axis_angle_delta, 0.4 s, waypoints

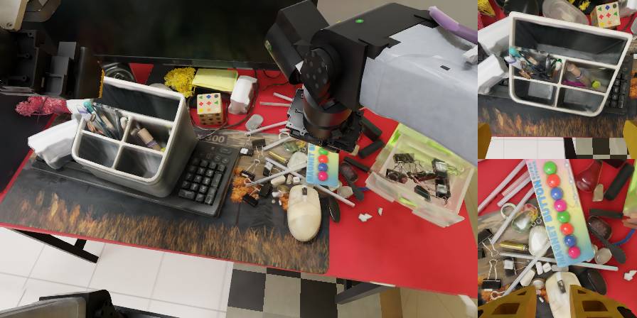R 337 -61 153, 37 -10 -92, -30 -95 -2, 19. L 273 300 296, 45 2 -89, 2 -100 -1, 93. Camera 42 4 542, 51 14 -85, 16 -99 -7

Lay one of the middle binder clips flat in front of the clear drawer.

right position: 1.4 10.6 -8.0; rotation: 0.24 0.89 -0.38 16.6; gripper: 1.9
left position: 0.0 0.0 0.0
